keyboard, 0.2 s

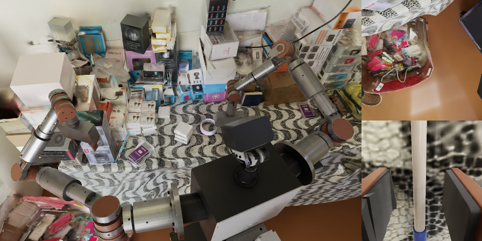R 250 1193 844, 0 100 0, -100 0 -3, 30. L -395 889 560, 2 100 -1, 94 -2 -34, 72. Camera 1210, -1 79 61, 100 1 0

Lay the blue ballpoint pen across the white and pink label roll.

R> a1 x30
